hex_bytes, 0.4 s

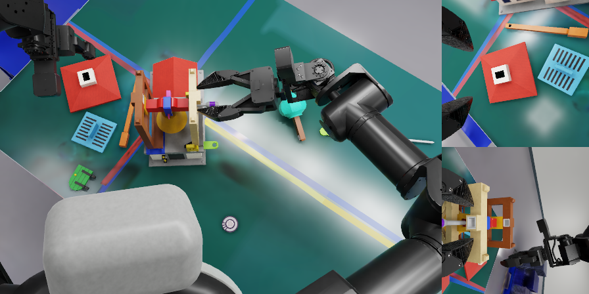R -43 860 371, -97 26 -4, -4 0 100, 49. L -364 949 518, -4 97 24, -100 -3 -6, 69. Camera 1114, 0 96 29, 100 0 0

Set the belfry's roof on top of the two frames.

80080080080080080076786C8029FC7C87C5632410
